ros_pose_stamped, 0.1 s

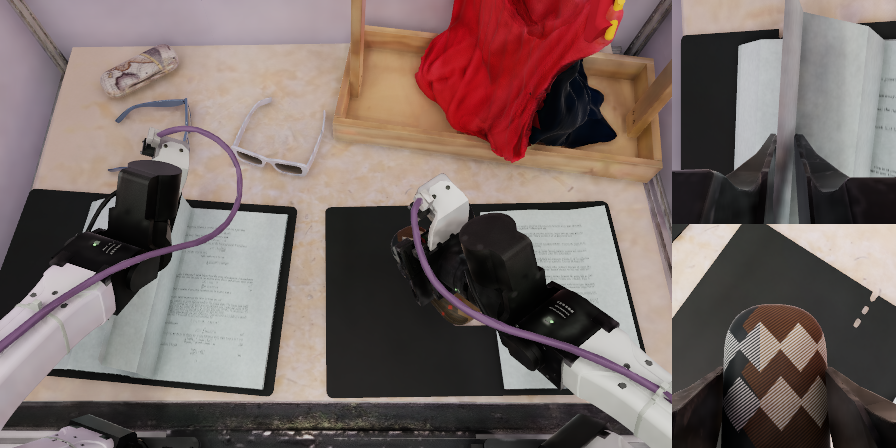R 272 -118 146, 67 47 -57, 57 -82 0, 60. L 336 299 139, 71 35 -61, -1 -86 -51, 11. Camera 3 -17 841, 41 3 -91, 1 -100 -3
right_pose: {position: {x: 0.2723, y: -0.1176, z: 0.1464}, orientation: {x: -0.846, y: -0.265, z: -0.442, w: 0.138}}
right_gripper: {position: 0.0602}
left_pose: {position: {x: 0.3362, y: 0.2992, z: 0.1392}, orientation: {x: -0.892, y: 0.105, z: -0.369, w: 0.240}}
left_gripper: {position: 0.0107}

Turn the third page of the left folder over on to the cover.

right_pose: {position: {x: 0.2721, y: -0.1176, z: 0.1464}, orientation: {x: -0.846, y: -0.265, z: -0.441, w: 0.138}}
right_gripper: {position: 0.0201}
left_pose: {position: {x: 0.3400, y: 0.3004, z: 0.1230}, orientation: {x: -0.895, y: 0.138, z: -0.370, w: 0.207}}
left_gripper: {position: 0.0103}
